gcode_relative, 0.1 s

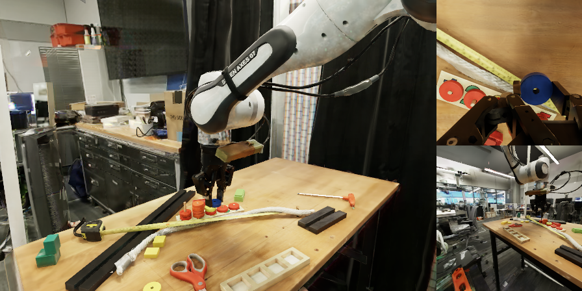R 625 20 94, 3 1 -100, -2 100 1, 36. Camera 122 471 407, 71 -67 -22, -69 -72 -3

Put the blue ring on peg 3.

G91 G1 X6.1 Y-3.4 Z0.8 A0.0 B-0.1 C3.8 S0.0
